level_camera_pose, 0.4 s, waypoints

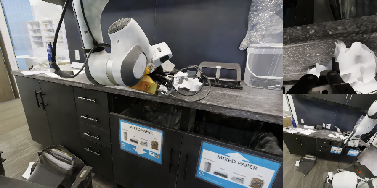R 106 169 600, 48 65 59, -76 -2 64, 45. Camera 223, 0 32 95, 100 -1 0
R527542400548565559424498564045

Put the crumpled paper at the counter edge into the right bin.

R525540397547567557423500564005
